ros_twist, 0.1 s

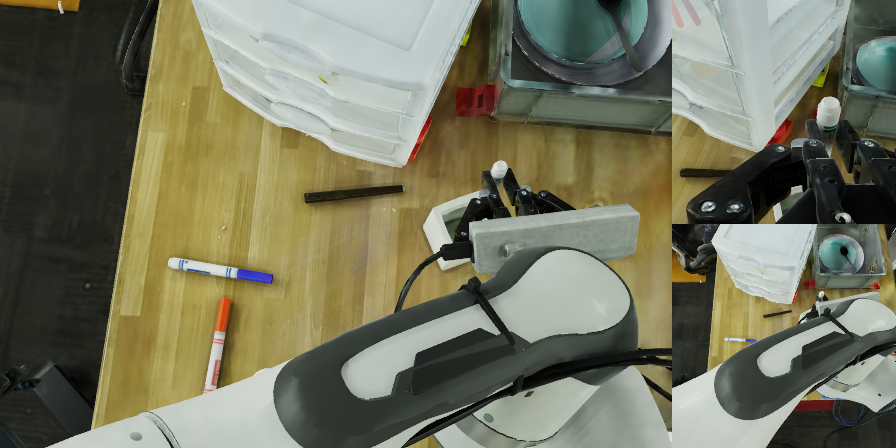R 788 -161 235, 51 68 -53, 79 -61 -2, 14. Camera 513 -197 955, 17 17 -97, 71 -70 0

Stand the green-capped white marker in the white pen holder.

twist: {linear: {x: 0.010, y: 0.010, z: -0.026}, angular: {x: 0.11, y: 0.07, z: -0.13}}
gripper: {position: 0.000}
